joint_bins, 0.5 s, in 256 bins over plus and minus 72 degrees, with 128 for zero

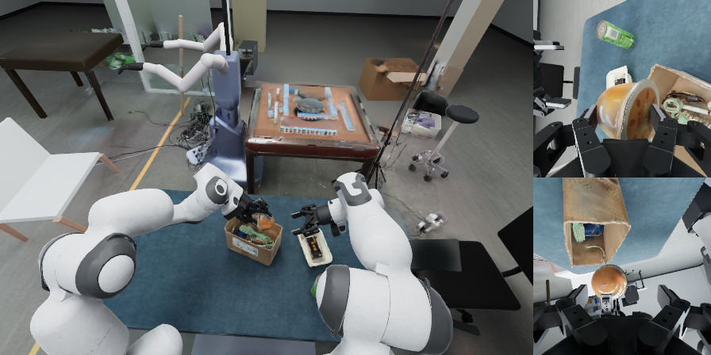R joints -4 4 -10 -125 57 95 18, 493 -160 300, -7 87 -49, -97 4 22, 85. L joints 47 21 -66 -119 -35 128 135, 524 -38 271, -14 -71 -69, -13 71 -69, 61. Camera -46 -66 1125, 69 2 -73, 6 -100 3

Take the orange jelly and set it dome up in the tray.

127 139 129 139 137 116 122 254 141 123 114 122 107 129 136 64
